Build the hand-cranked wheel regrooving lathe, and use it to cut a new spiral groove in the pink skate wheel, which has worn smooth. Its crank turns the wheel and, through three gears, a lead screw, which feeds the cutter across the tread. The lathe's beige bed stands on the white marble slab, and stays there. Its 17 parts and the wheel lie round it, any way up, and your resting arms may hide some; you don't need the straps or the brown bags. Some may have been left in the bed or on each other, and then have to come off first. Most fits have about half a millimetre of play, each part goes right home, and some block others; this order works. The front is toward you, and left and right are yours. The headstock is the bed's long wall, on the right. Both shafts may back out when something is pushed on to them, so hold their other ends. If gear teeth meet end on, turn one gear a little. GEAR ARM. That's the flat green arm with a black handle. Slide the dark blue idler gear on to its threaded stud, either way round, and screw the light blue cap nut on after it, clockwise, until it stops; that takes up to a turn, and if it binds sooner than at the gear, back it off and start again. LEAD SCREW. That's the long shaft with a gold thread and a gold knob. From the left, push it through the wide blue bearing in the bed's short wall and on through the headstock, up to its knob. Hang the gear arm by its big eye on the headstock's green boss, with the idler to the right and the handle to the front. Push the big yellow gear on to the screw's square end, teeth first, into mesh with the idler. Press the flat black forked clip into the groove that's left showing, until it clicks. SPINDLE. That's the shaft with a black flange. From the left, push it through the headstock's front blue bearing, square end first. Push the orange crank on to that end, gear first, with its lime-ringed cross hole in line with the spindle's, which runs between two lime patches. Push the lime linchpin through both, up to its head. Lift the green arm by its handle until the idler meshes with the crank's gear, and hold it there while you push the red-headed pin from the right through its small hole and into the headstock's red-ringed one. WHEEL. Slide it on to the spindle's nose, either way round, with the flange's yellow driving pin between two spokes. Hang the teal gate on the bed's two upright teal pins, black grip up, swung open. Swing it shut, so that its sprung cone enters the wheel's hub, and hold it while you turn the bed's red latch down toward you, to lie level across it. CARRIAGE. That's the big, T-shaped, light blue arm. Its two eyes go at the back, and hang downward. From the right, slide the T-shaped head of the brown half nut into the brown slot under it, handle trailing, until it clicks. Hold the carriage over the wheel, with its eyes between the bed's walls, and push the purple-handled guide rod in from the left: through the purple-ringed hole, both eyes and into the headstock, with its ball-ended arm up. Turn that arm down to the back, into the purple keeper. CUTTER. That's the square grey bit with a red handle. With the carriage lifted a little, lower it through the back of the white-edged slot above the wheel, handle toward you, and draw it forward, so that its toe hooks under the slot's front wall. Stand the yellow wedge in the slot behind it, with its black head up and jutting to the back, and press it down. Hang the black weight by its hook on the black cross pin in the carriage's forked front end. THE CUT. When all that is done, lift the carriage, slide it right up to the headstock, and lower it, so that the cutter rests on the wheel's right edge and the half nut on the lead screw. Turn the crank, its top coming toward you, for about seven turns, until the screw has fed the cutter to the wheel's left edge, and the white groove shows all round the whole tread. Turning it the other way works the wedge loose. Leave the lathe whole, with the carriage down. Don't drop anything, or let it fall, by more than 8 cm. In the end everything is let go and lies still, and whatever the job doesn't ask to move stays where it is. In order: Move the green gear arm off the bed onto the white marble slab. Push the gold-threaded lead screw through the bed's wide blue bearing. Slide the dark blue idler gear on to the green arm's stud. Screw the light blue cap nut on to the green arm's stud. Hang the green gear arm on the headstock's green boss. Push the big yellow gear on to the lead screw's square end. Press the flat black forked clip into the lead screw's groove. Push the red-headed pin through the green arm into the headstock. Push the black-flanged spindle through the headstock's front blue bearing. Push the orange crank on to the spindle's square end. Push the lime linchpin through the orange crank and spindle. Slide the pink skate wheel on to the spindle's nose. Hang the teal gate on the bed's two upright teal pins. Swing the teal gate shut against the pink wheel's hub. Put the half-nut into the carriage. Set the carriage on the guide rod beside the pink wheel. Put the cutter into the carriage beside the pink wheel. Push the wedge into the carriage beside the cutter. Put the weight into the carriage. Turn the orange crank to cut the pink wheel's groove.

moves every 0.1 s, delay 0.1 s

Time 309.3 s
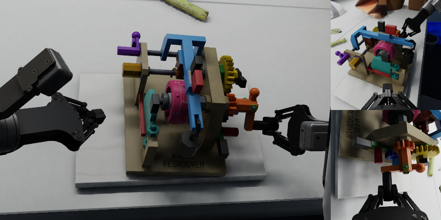C555 R581671365432559543494436577017e675587290 L509650347582534546549500413000e425585253

R498505518
R498500519e495507509
R498497520e496507507
R498492519
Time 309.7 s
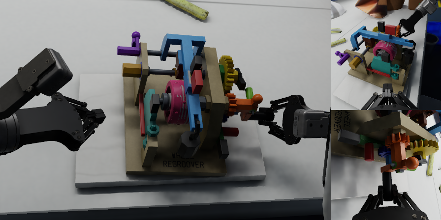C555 R580672372432559543494437577017e673589295 L509650347582534546549500413000e425585253

R498488518
R498482519
R498476519503501500490
R499480508
